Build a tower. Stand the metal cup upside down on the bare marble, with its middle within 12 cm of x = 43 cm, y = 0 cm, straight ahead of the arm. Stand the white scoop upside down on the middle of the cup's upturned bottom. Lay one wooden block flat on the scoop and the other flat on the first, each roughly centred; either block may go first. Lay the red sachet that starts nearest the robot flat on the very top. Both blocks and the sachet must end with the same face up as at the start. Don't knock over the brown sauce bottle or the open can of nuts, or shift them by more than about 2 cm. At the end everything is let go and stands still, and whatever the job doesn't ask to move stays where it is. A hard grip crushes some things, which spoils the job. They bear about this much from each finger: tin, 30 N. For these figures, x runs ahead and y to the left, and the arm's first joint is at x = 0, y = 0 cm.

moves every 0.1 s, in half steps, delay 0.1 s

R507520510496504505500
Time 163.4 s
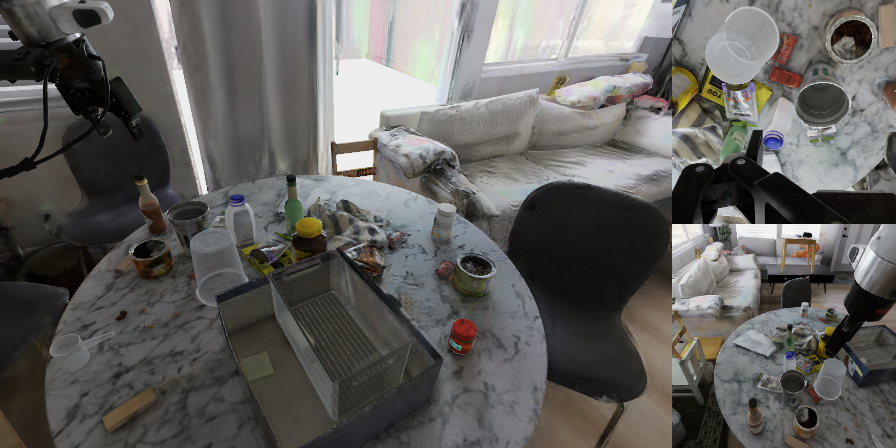C535 R403562405519597515410511542088e355475283

R517538521493506510500
R525564530487512515500
R531578538483516522500
R529572537483516522500
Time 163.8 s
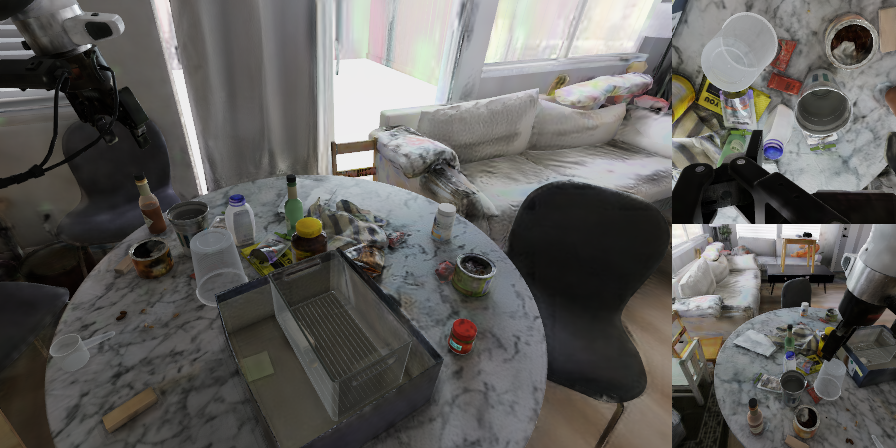C535 R404568406516598511411510544088e358475287

R527576537483518524460
R525576536480520526460
R518560530483518522460
R518562530481518524463
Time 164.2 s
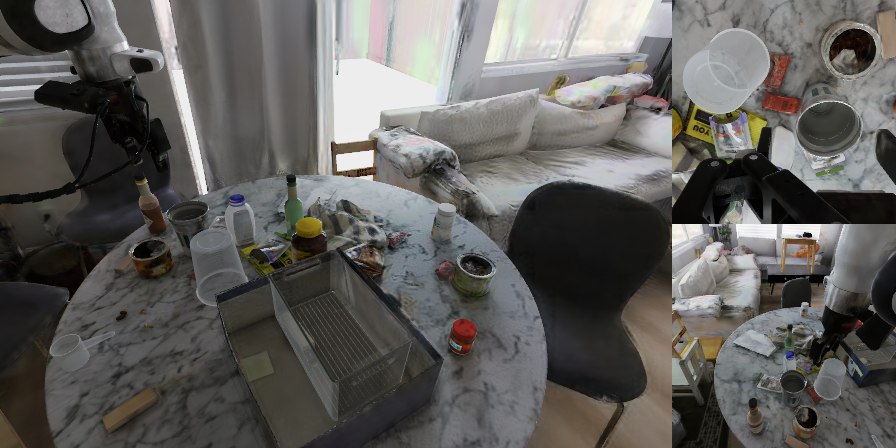C535 R408580410506600502413504550072e366477300

R516564532480520526473
R516564532480520528482
R518566532480520528491
R518560530480520528500
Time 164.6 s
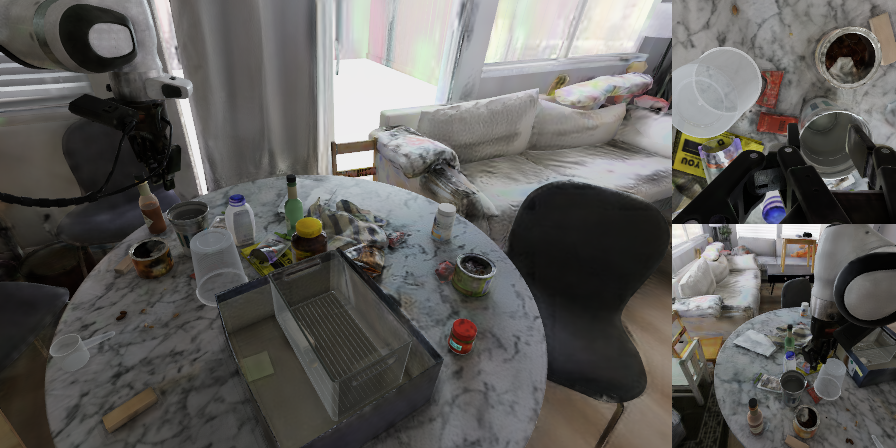C535 R410590413495600494417500556041e374482311

R517554530480518526500
R515544529483518524500
R511538526483516522500
R510534524483516522500
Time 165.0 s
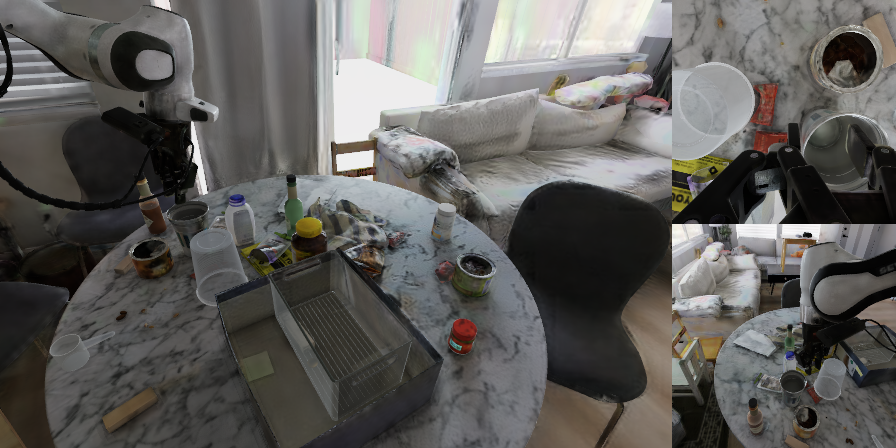C535 R412600416483598486422496563040e382489321

R510532524483516522500
R510530522483516522500
R510530522483518522500
R509520519487514517500
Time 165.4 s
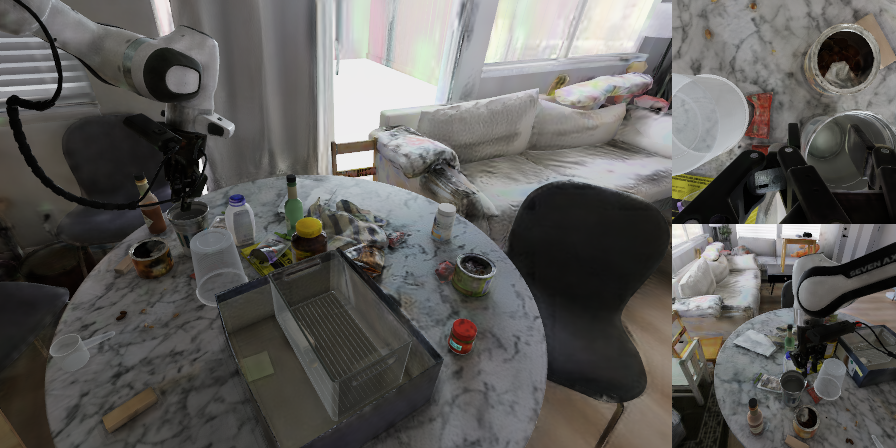C535 R413605418473594480427493568040e387495328

R507518519487512517500
R506514516489512516500
R504512514489512516500
R505508512490510512500
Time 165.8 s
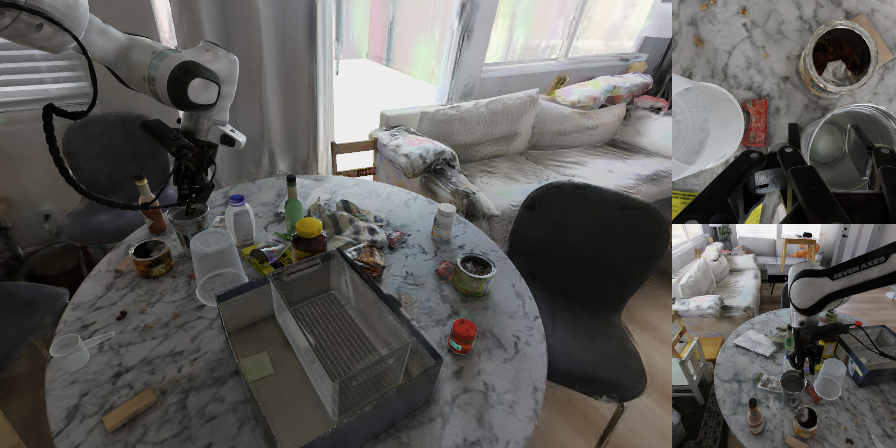C535 R414609419466591477431492572040e392501332

R506508510490508512500
R504508509491508510500
R502510509490510512500
R502512507490510512500
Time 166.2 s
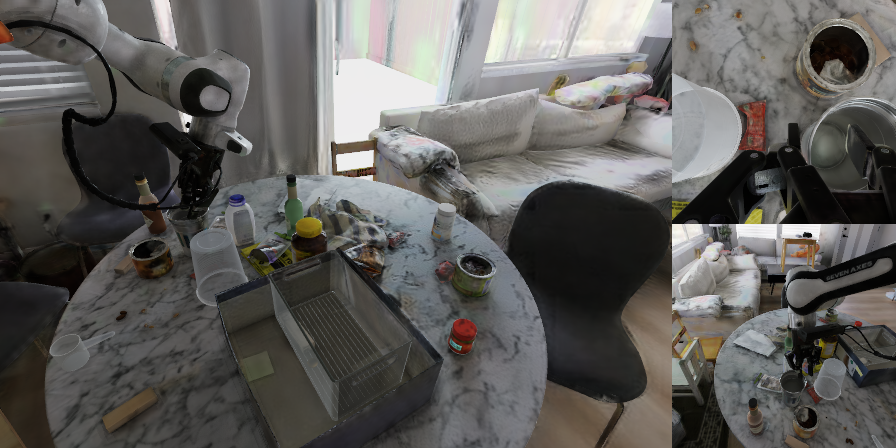C535 R414612420461589475433491574040e394506335

R505508505493508510500
R505502505496506507500
R503496503496506505500
R501490502497504503500
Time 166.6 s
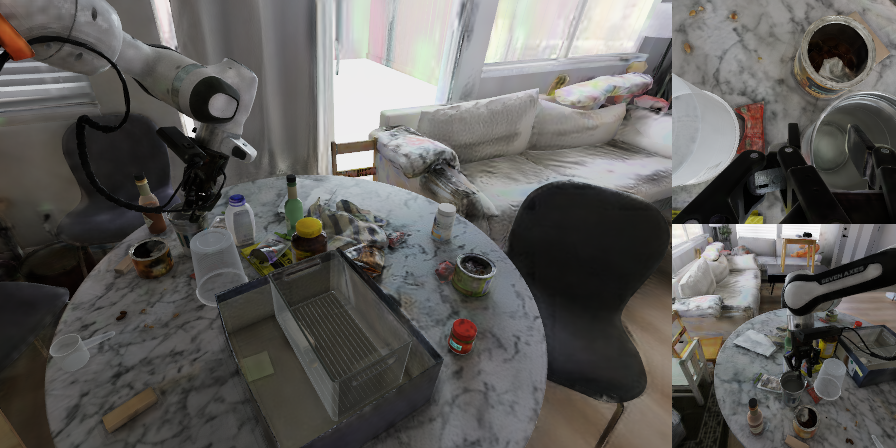C535 R414614421458587474435491575040e396509337

R499488502497504503500
R500490500497504503500
R500492500
hold
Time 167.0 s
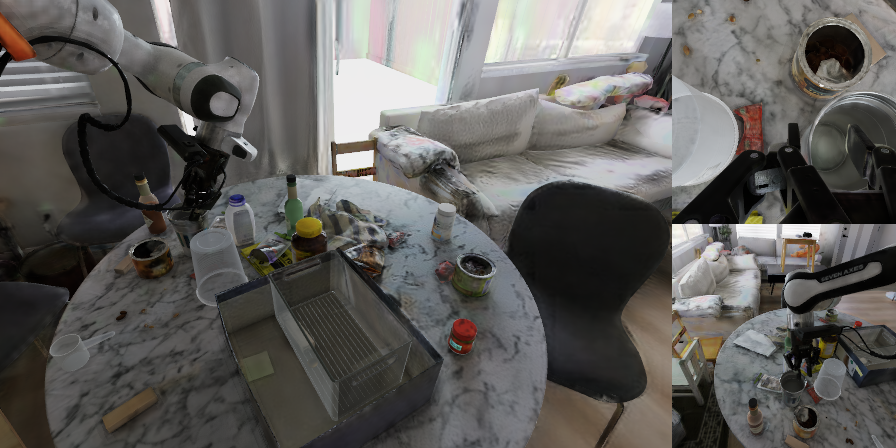C535 R414613421457587474436491576040e396509337

hold
hold
hold
hold
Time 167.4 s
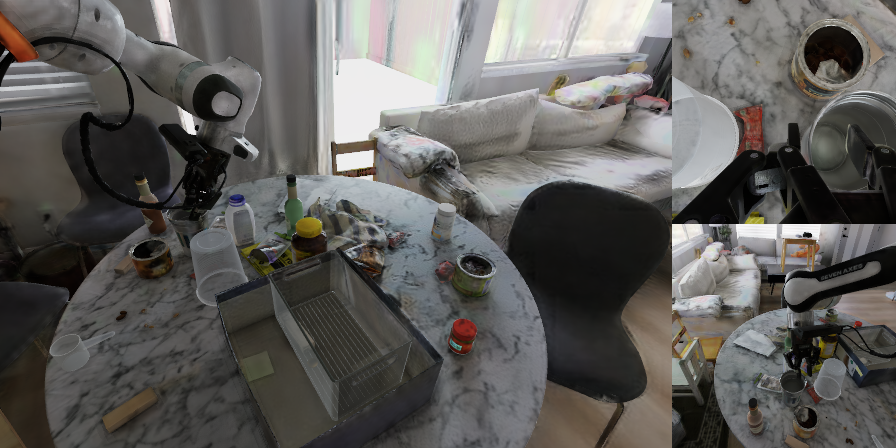C535 R414613421456586474436491577040e396510337

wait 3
R500512500
R500522500
R500532500
R501538502
R503534505
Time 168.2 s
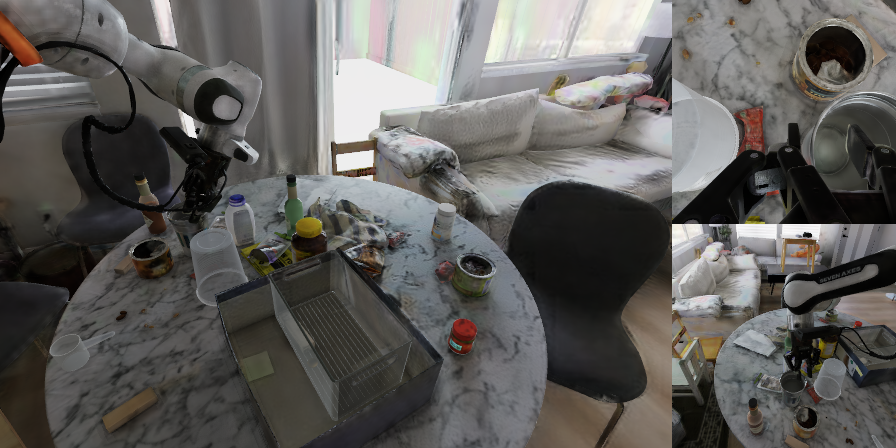C535 R414615421456586473437491577040e397511338

R504530507
R506526508
R506522508
R508522508
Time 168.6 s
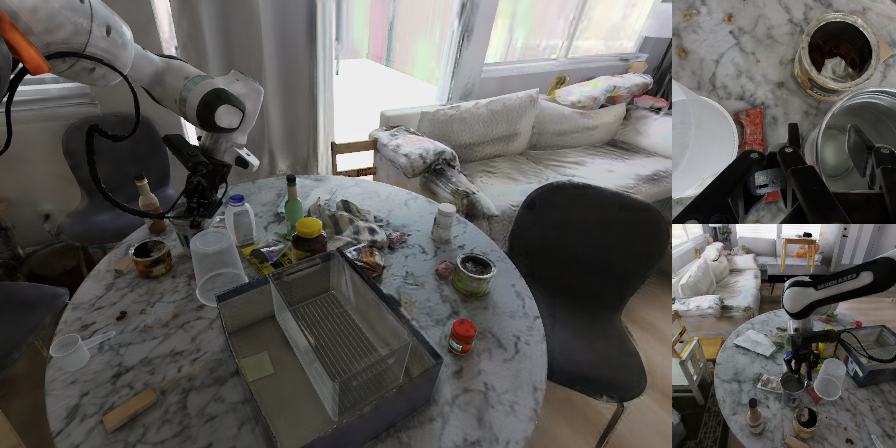C535 R414618420455585473437491577040e398512339

R506522508
R506522508
R506520508
R507516506
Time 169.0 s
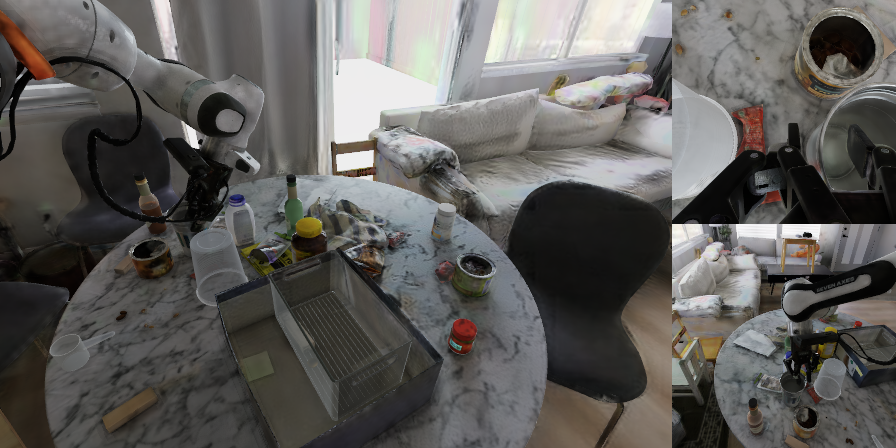C535 R414620420455585473437491577040e398513339

R507512506
R507510506503498497466
R507508506503498497466
R506508508503498497468
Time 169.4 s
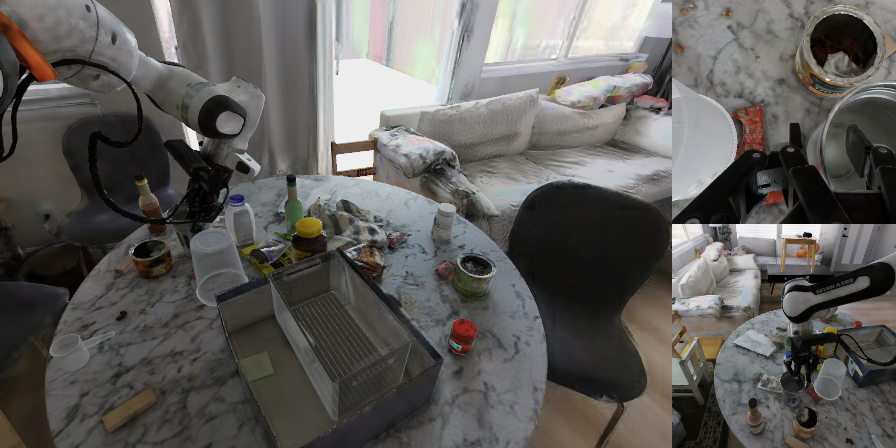C535 R414621421455585473437491577033e398513339

R507508506503498497477
R505506504503496497486
R504504501501496498495
hold
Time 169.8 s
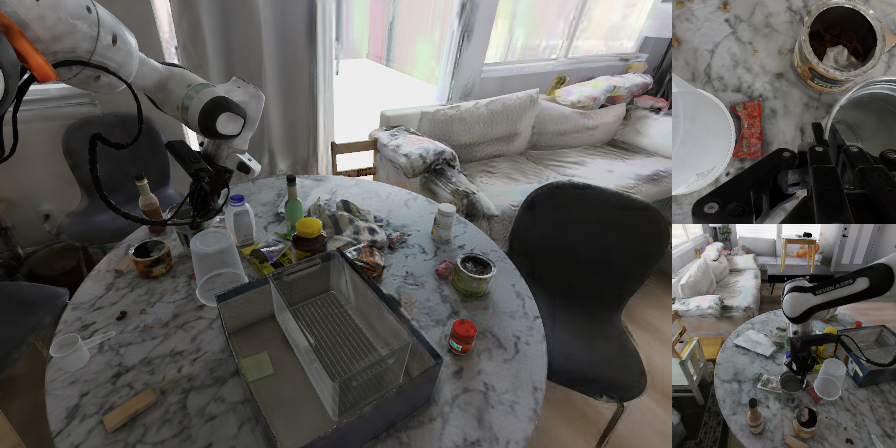C535 R415622422456586474437491577007e398514340

hold
R503502497
R503502497
R503502497
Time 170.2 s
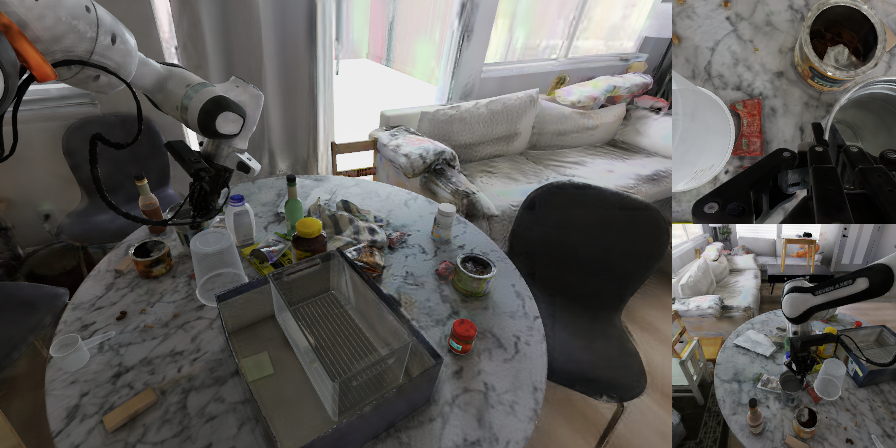C535 R415622422456586474436491577007e398514340

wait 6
R499498498
R499496498
R499492498
R499488498
R499482498
R499478498
R496468499
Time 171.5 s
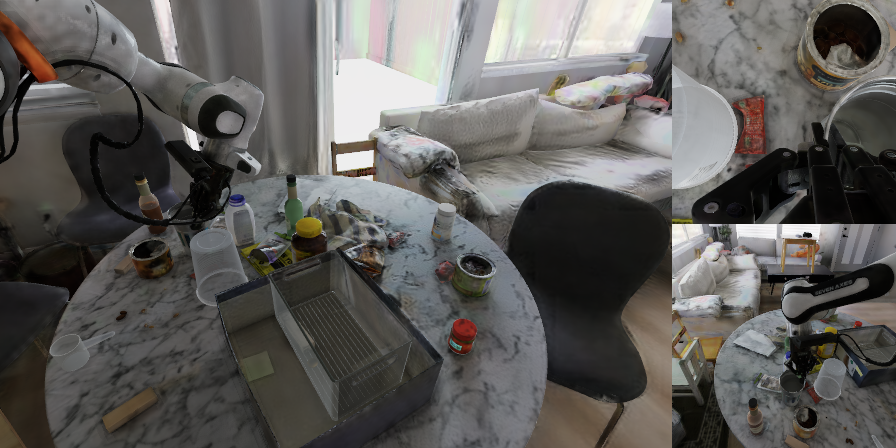C535 R415622421457586473436491576007e398514340

R494458498
R490444497
R487430494
R481416486
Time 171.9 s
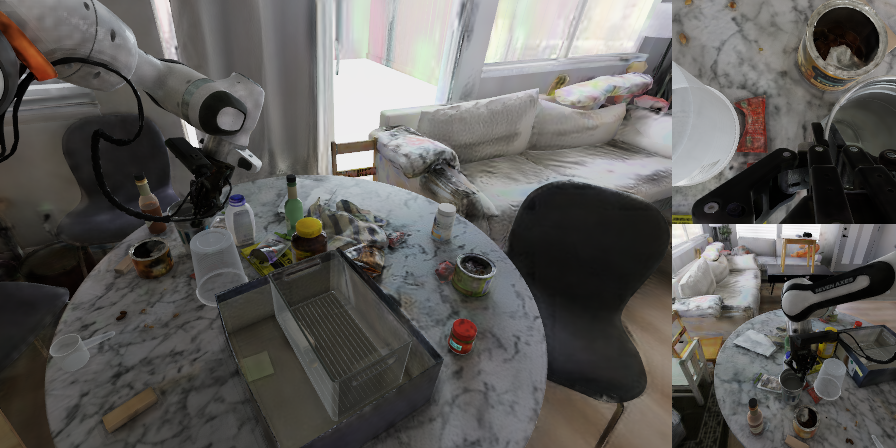C535 R416620421457586473435492576007e398513339

R475404478
R466398459
R456398442
R451412417
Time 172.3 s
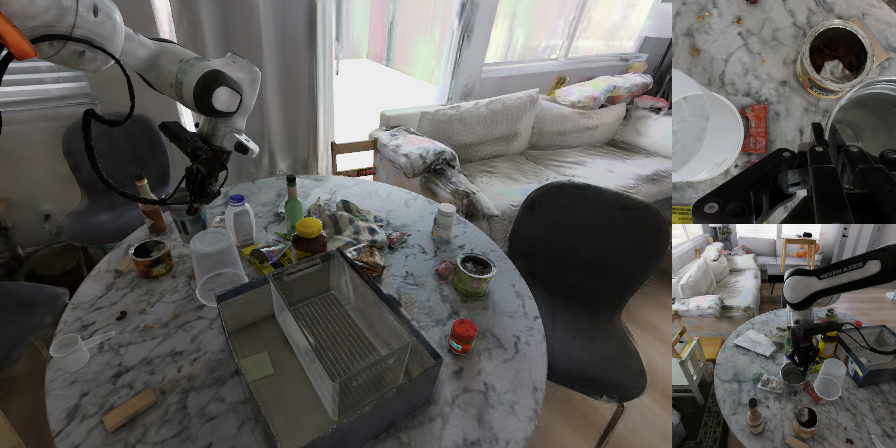C535 R415610420458586473434492575007e396508337

R450424398499506502500
R454438400499508502500
R460454393497510497500
R466466391496510493500
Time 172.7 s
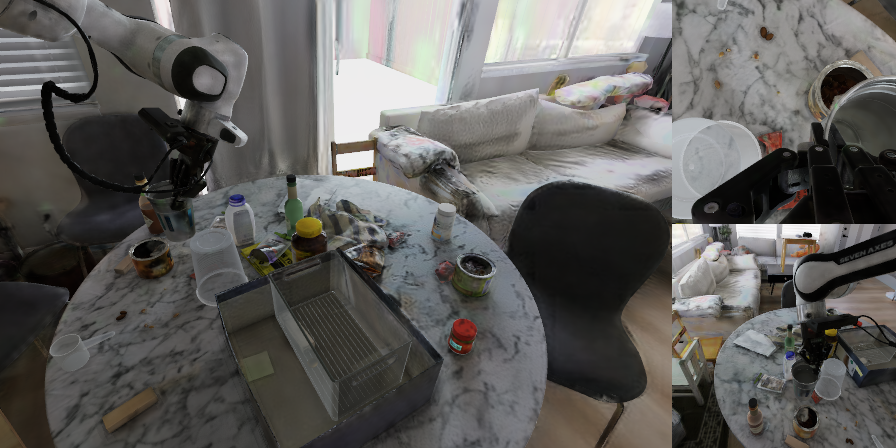C535 R412601410459586470434495575007e391498329

R471474396495512488500
R479482392492512483500
R485488385488514478500
R487492392488512478500
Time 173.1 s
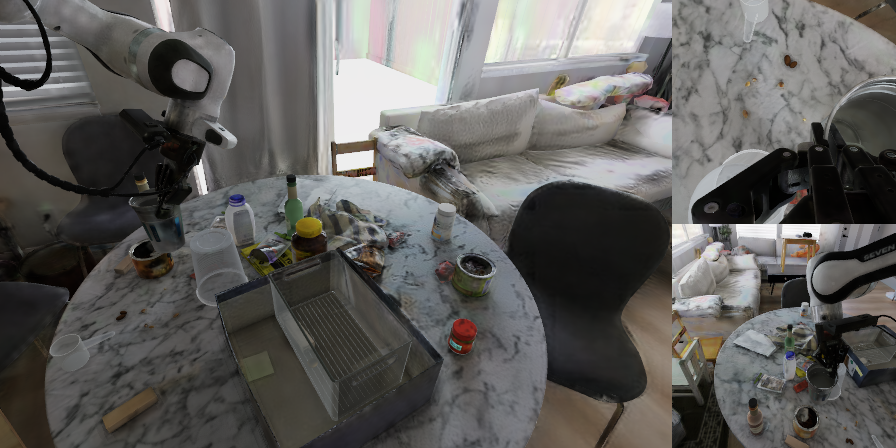C535 R411599397462586467436501577007e387491322

R490496389488514476500
R494500390487514473500
R494500396489514474500
R496502395489512472500
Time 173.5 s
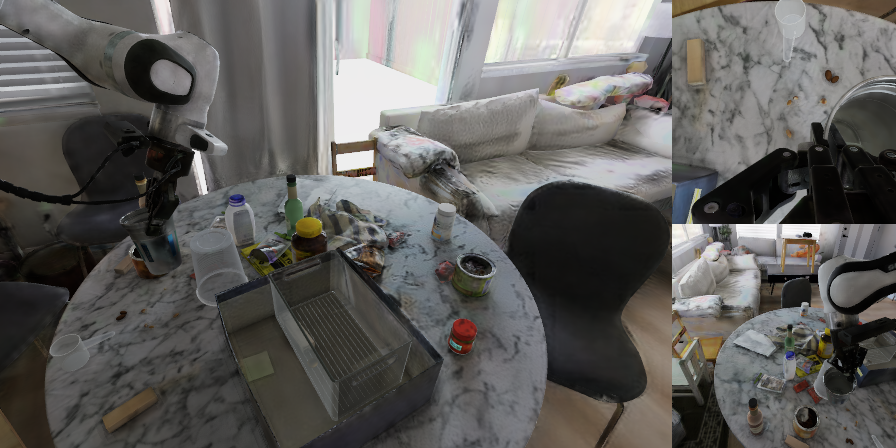C535 R412600383469587461440514579007e382486315

R497504393488512470500
R495504399490512470500
R495508399490514470500
R498510396488514468500
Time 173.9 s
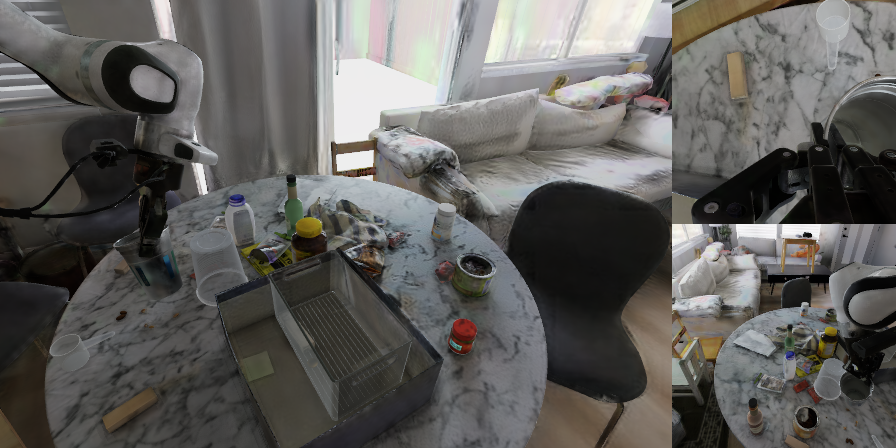C535 R414601370478586454445528579007e378482310

R498508404490512468500
R499512402491512466500
R499512400489514464500
R496512410493514467500
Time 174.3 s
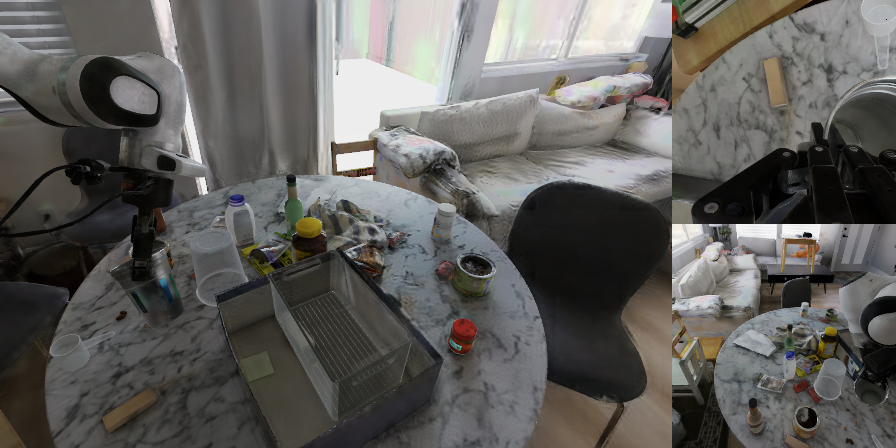C535 R417604357488584448453542578007e375480305

R499514406491514464500
R502516403492514460500
R499514416493514465500
R500516413494514463500
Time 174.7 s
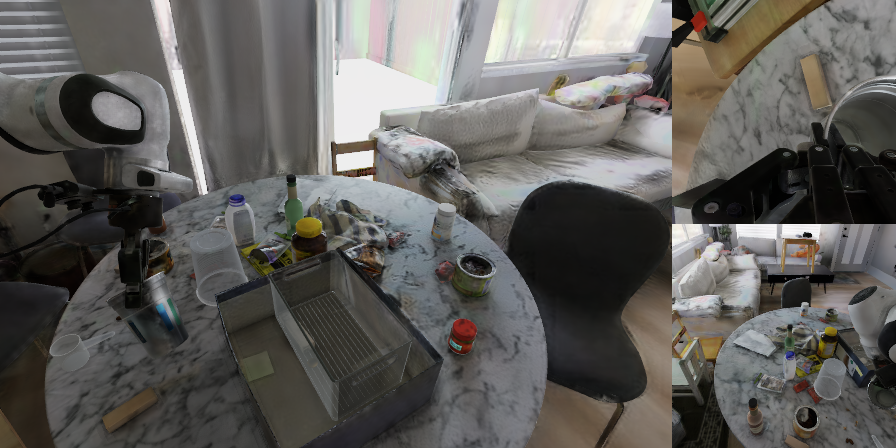C535 R420607345499581441465555576007e373478302

R501518409493516459500
R500512427497514468500
R498516427497514466500
R502516426496516462500
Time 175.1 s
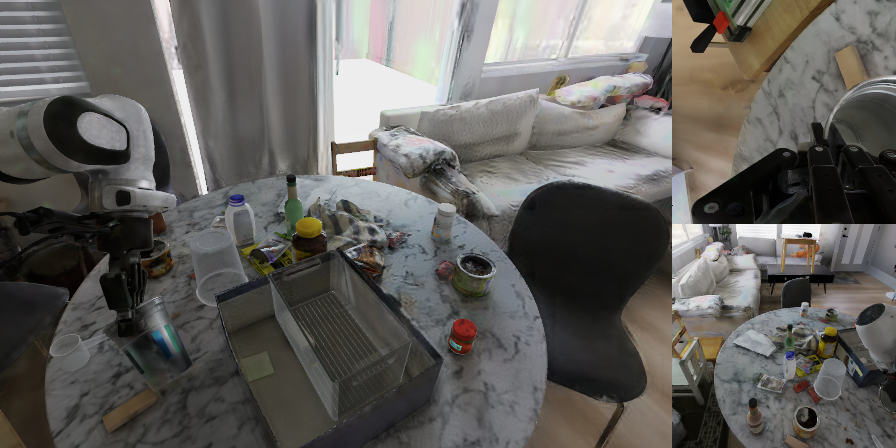C535 R422610335509576436479565574007e371478300

R505520423495518457500
R503524422494520455500
R502524428496520455500
R500526435495520457500
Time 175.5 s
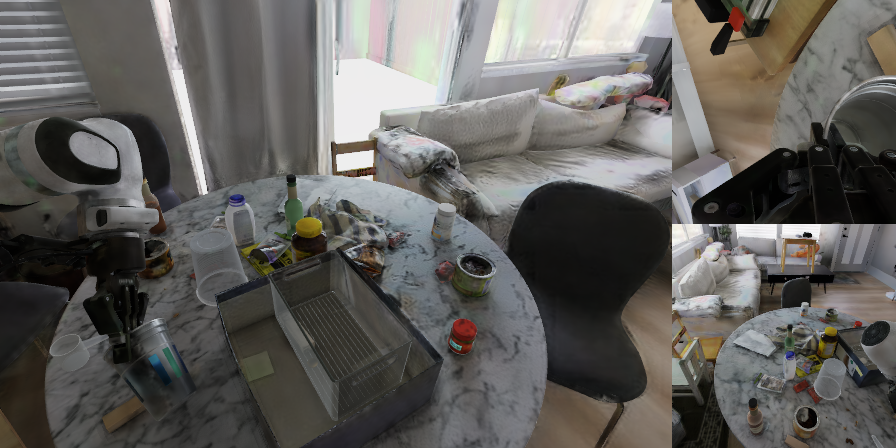C535 R424612325519569430498571570007e371478300

R497528443495520459500
R498530449494520461500
R496530455494520463500
R495530457494520463500
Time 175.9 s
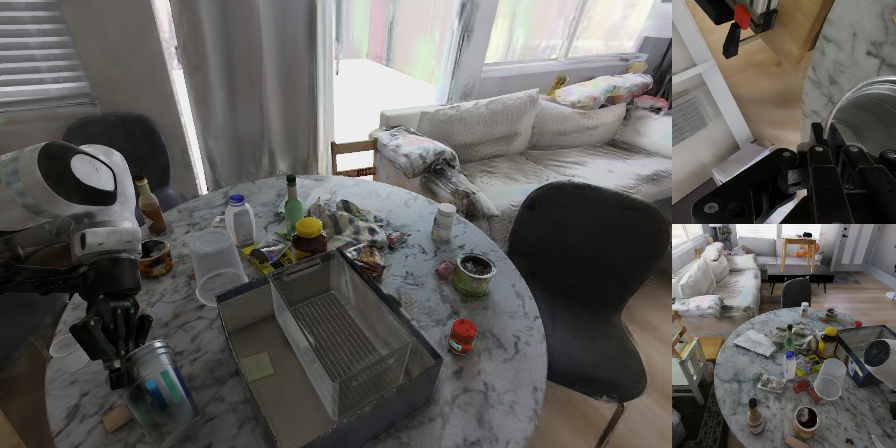C535 R426616318526562426519572567007e374479303

R494528461493520465500
R496528463493520465500
R494528471493516473500
R495526480495512482500
